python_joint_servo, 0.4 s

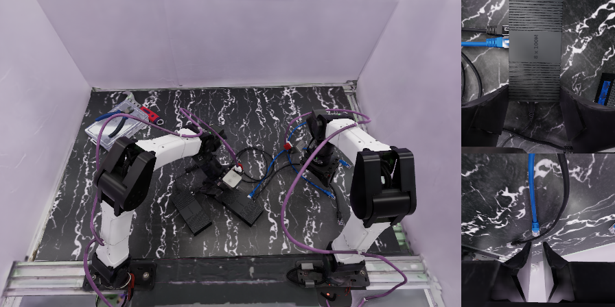R joints 4 102 71 -64 5 -44, 270 -327 58, -9 -10 -99, 75 -66 0, 14. L joints -37 121 86 -58 47 94, 245 -5 28, -48 -56 -67, -77 64 1, 65. Camera -117 -14 843, 53 -1 -84, -2 -100 0
right.servo_j([0.062, 1.778, 1.234, -1.125, 0.085, -0.776])
right.gripper.move(0.014)
left.servo_j([-0.639, 2.119, 1.506, -1.017, 0.819, 1.634])
left.gripper.move(0.065)

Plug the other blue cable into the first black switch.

right.servo_j([0.063, 1.784, 1.222, -1.124, 0.084, -0.781])
left.servo_j([-0.644, 2.122, 1.510, -1.014, 0.794, 1.626])
left.gripper.move(0.040)
